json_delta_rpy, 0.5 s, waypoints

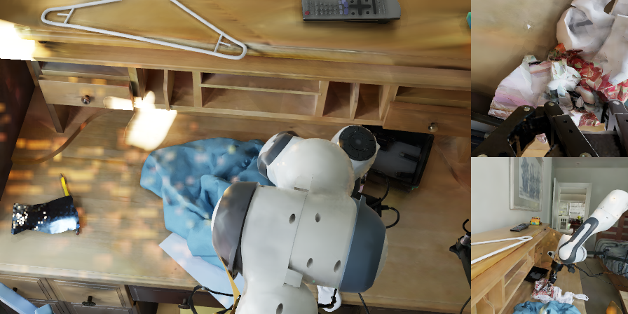R 603 -25 78, 28 9 -96, -32 95 -1, 34. Camera -188 -26 1352, 54 14 -83, 26 -97 0

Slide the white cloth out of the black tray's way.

{"arm": {"position": {"x": -23.6, "y": -7.9, "z": -11.1}, "rotation": {"roll": 0.0, "pitch": 1.0, "yaw": 2.3}, "grip": 0.39}}
